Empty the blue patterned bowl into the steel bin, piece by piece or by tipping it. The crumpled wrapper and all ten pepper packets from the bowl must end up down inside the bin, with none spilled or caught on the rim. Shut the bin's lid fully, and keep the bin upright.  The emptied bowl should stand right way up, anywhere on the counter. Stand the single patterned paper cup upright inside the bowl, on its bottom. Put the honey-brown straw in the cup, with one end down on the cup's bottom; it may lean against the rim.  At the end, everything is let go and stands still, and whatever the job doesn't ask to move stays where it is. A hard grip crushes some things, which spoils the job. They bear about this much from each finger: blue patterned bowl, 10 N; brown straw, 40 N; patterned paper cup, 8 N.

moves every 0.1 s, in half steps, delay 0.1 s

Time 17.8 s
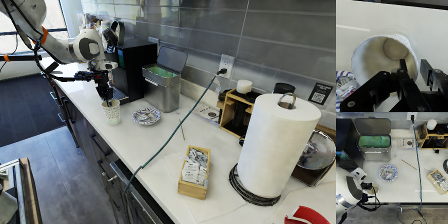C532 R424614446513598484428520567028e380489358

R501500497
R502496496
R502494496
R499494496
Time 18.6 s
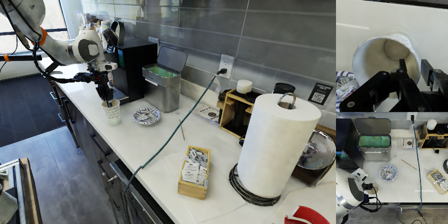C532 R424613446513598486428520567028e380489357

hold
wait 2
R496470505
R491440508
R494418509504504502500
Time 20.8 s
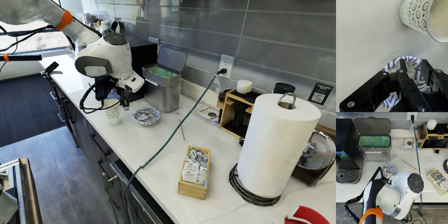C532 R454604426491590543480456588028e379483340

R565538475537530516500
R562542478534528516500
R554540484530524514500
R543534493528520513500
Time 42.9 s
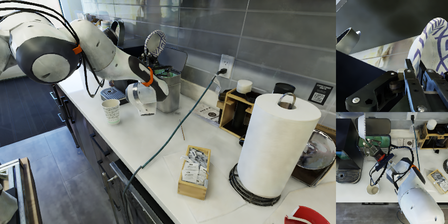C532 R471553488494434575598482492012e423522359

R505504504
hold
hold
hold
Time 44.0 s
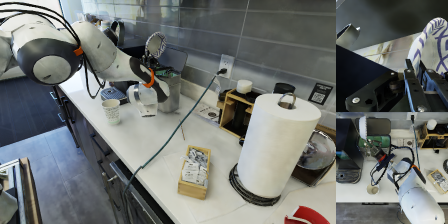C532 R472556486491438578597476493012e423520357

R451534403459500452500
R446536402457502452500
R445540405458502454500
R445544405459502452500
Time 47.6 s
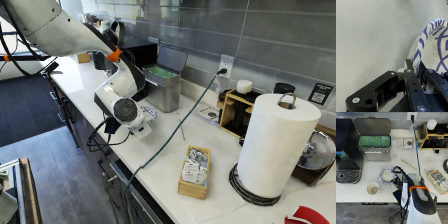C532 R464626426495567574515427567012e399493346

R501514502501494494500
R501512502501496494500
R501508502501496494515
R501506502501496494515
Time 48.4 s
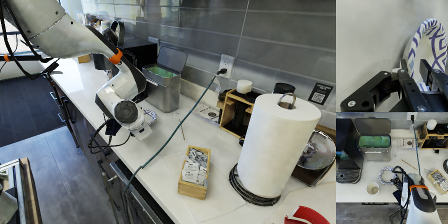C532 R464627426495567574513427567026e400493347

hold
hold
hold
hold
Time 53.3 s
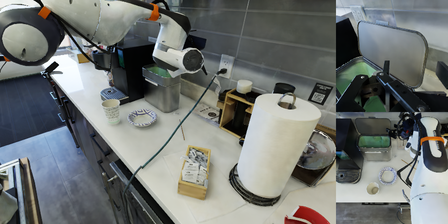C532 R518562478498526596597525496070e419515359

R510494501503502508500
R509494499502502506500
R507494500502502506500
R506494498502502506500
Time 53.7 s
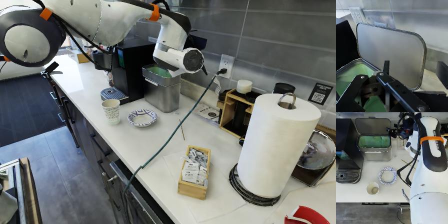C532 R518562478498526597596526495070e419516359

R505496497
R505498497
R502500496
hold
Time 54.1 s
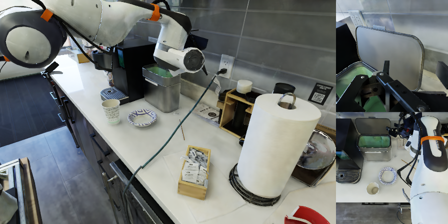C532 R519561478498525597596528494070e419516359

hold
hold
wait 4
R496510527
R493518555
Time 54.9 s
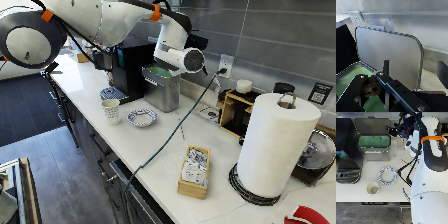C532 R519561478498525597596529495070e420517360

R490524576498498497500
R489530586497498495500
R486524559499496479500
R484514527499492465500
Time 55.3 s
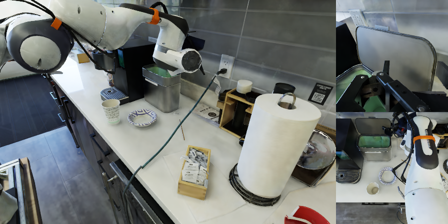C532 R516565488497525597596527496070e420520363

R483504496500490452500
R482498480499488448500
R477498472500488445500
R470500469500488445500
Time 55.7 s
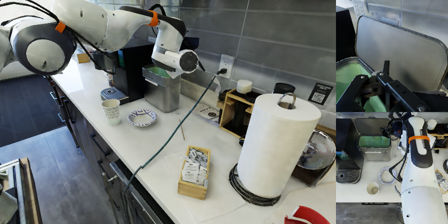C532 R515566489497525597600503502070e420521364

R468500466500488445500
R465500465503488446500
R463502465503488446500
R462504463503488446500
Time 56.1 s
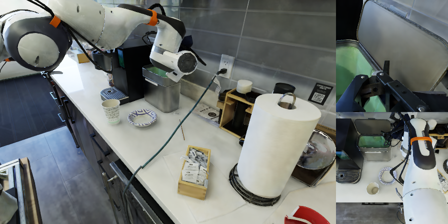C532 R513567486497525597597476509070e419517362

R462506463501486447500
R460506461500486445500
R463506457501486447500
R465508454502486448500
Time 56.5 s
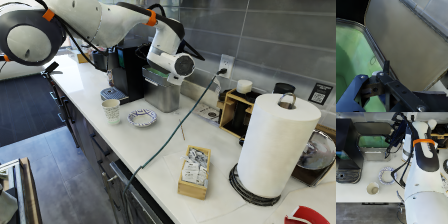C532 R511569482498526596584448516070e417513359

R476508441503488453500
R486508431502488456500
R489500421504490469500
R488494422504492481500
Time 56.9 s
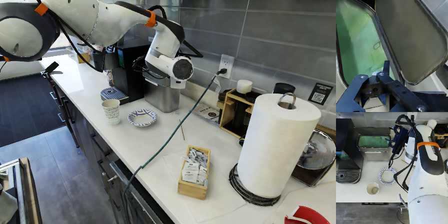C532 R511571475499527596572434520070e417511356

R485490429504494488500
R481488448505496492500
R479488457504496495500
R478486462
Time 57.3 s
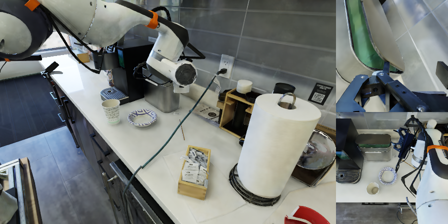C532 R513571468499527596569431520070e416509353

R480486463
R480488463
R483488463
R482488464
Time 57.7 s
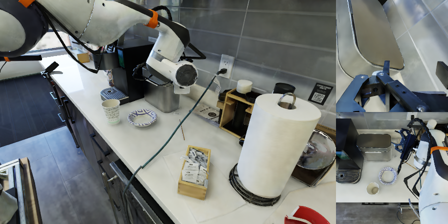C532 R513571465498527596569430520070e416508352

R482490464
R482490469
R481490474
R480490480
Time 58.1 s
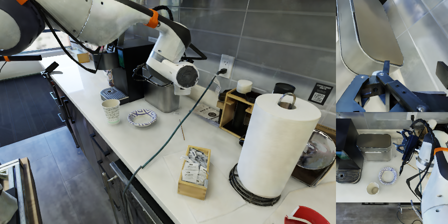C532 R513570462499527596569431520070e416507351

R479490483
R480492484
R480492484
R484492487
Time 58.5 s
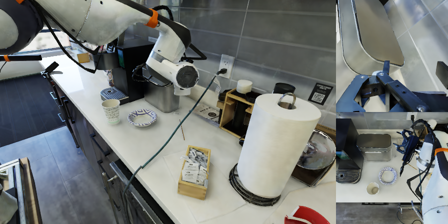C532 R512570461498526597568430521070e415506350

R488492489
R492496495
hold
hold
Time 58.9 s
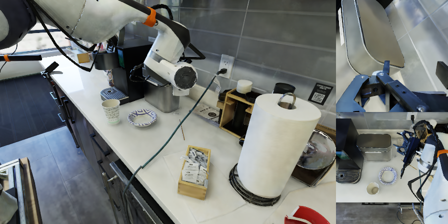C532 R510569460498525597568429520070e414504349

R502502503
R503502505
R503502505
R503502505
R503502505
R505502504
R505502504
R506502501
R506502501
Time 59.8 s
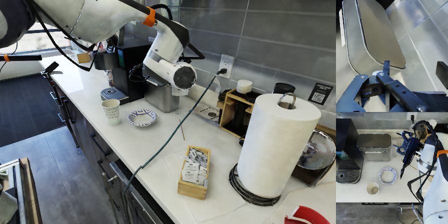C532 R510569460497525597568430520070e413504349

R482510498490490492466
R456518495482480483466
R432526492475470476469
R419524489470466472478
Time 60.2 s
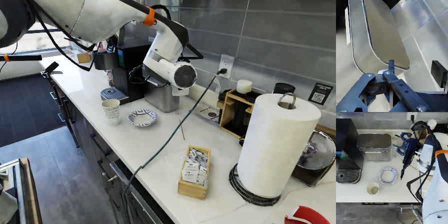C532 R507572460493530595562427528049e412503350

R410522482469464470487
R405522476467462471500
R402524471466462470500
R403524468466462470500
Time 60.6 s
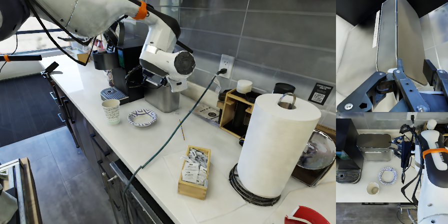C532 R495575460482546587545425549036e409501351

R403526468466464470500
R402526466468464469500
R403526465468464469500
R408526465468464469500
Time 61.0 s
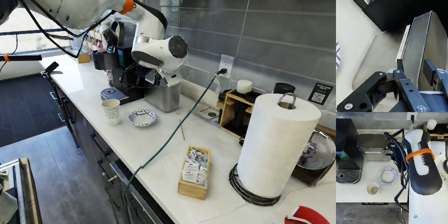C532 R481580458473563573521430568036e403497351

R411526465467464467500
R413526466467464467500
R416526466468466466500
R419526467469466463500
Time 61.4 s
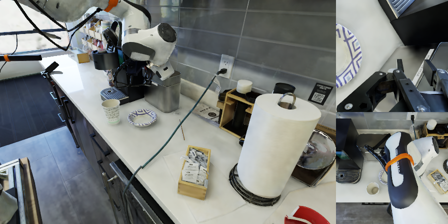C532 R468584456469576557498440580036e396493351

R422526468469466463500
R422526468469466463500
R423524469470466462500
R424522471470466462500
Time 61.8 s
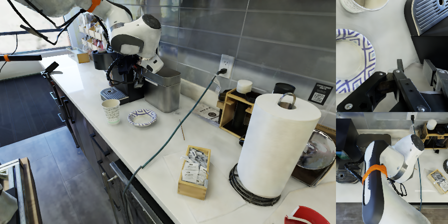C532 R456588454472588539473454585036e390490351

R424522471470468462500
R425520473472468464500
R425518473472468464500
R426518474472468464500
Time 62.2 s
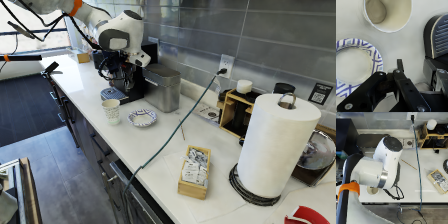C532 R445592451479595523454470584036e385488351

R427518476473468463500
R426516479473466463500
R433514482476468463500
R441510483480472465500
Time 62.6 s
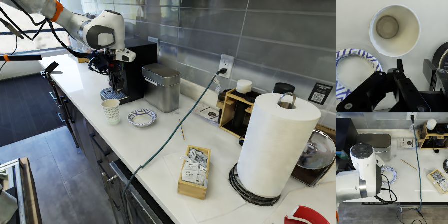C532 R433596449490599505437490577036e380486351

R454508485483476470500
R473502489490484478500
R481498489492488481500
R486498490494490483500
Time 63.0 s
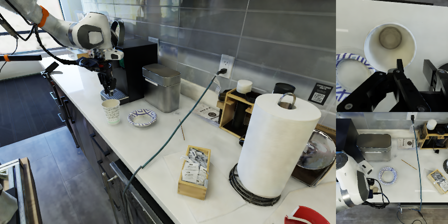C532 R426598448500600496428503570036e377486351

R485496491494490483500
R482496490495490484500
R480494491495490484500
R482494490495490484500
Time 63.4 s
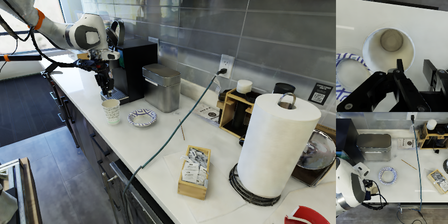C532 R423600447504600493425508566036e376486351

R483492492495490484500
R486492493496492486500
R490490492497494488500
R497488492498496489500
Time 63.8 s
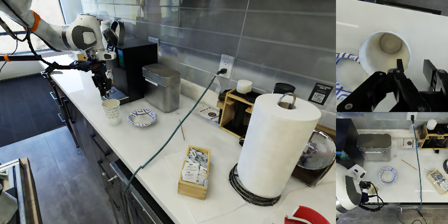C532 R421600447507599491423511563036e375486351

R499486491499498491500
R502486492499498491500
R500486493499500491500
R498488494500500493500
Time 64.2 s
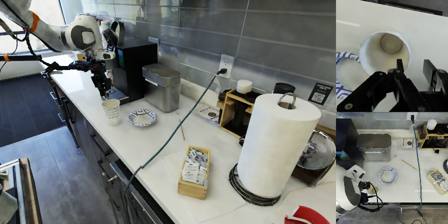C532 R421600447509599491423513562036e374485351

R498492494
R499496496
hold
R504502499
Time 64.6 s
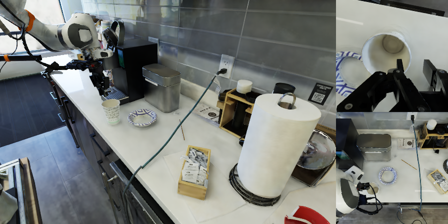C532 R421598446511599491423515562036e373485349

R504504502
R504504502
R502502503
R501502504
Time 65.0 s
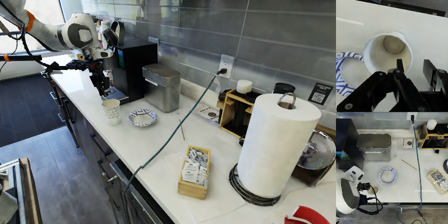C532 R421598445511599491424515563036e373485349

R501502504
R501502504
R501502504
R502528503
R506554501
R507576500
R510588501
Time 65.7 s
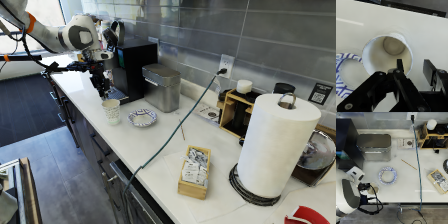C532 R421603445511599490423515562036e375485351

R508574502501500502486
R509556503503500501486
R508532505502500499474
R508514505503500498484
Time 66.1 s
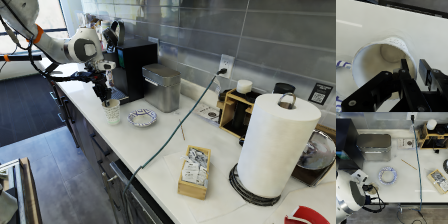C532 R422613444510599490423514562018e377487354

R506504506503502498485
R505502504503502498493
R505502504
R505502504
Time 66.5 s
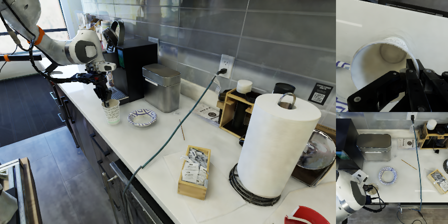C532 R422613445510599490423514562007e378488355

R504502502
hold
hold
hold
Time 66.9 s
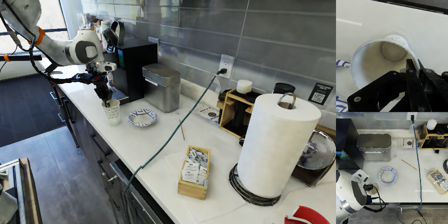C532 R423613445511599491423514563007e378488355

hold
R500500500492500491500
R502498496486500483500
R504498495481500479500
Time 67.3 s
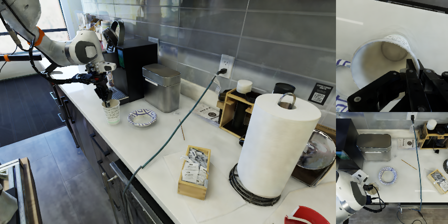C532 R423613445515598490424518562007e377488355

R505498492477500479500
R507492493481502486500
R511488495486502493500
R514462496491502497500
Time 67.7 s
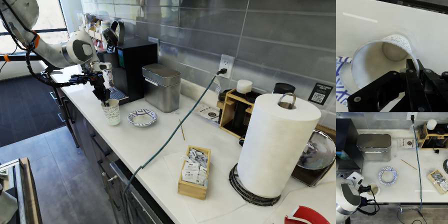C532 R422614444524596484425529560007e377488356

R514438496492502498500
R509398496494502502500
R504366495498500504500
R497388492497500507500
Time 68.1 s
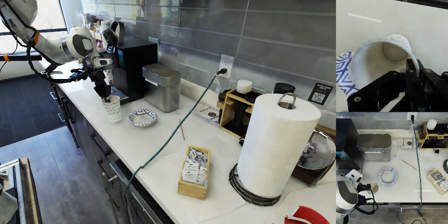C532 R425605445526595483427531561007e375487355

R491422489497498507500
R487462487495498508500
R485488488494498509500
R485498491492498510500
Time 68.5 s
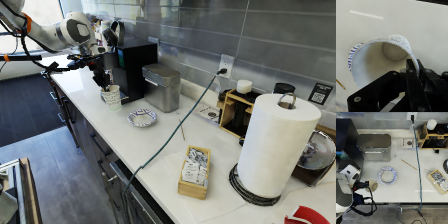C532 R426595445527595484428531562007e373485350

R485498491492498510500
R488496496495498508500
R494494502
R499494503
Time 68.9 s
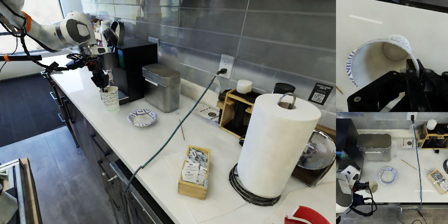C532 R424595443523596482426529560007e373485350

R502496503
hold
hold
hold
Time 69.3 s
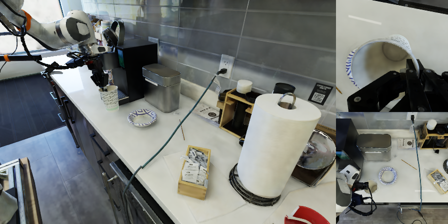C532 R424594444523596482426529560007e373485351

hold
hold
hold
hold
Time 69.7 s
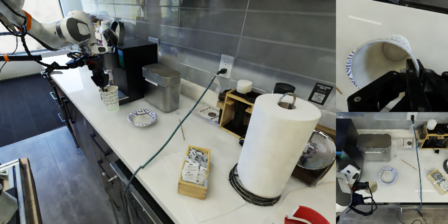C532 R424595444523596481426529560007e373485351

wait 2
R524504496501484502500
R548508493502470503500
R570512490503458505500
R582516490506452506500
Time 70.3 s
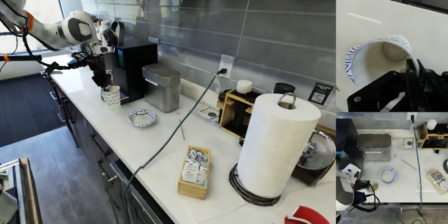C532 R429595443522596483419528552007e374485350

R582520487506448506500
R578520488506448506500
R573520488506448506500
R572520489507448507500
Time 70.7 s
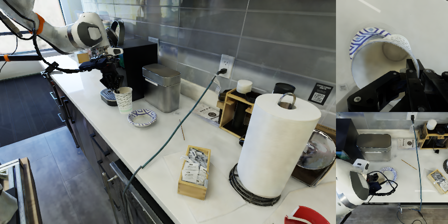C532 R442597441522597490408524530007e377486350

R548516493508462505500
R545514492507464503500
R539512494507466503500
R537512495507466503500
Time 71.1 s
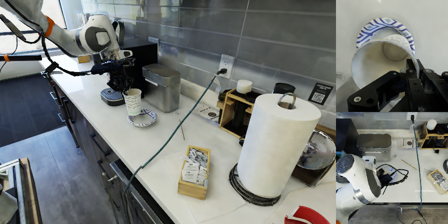C532 R450598440520598495403521511007e380486350

R528510496506476501500
R527510497506480501500
R522508500507482500500
R523506502507482500500
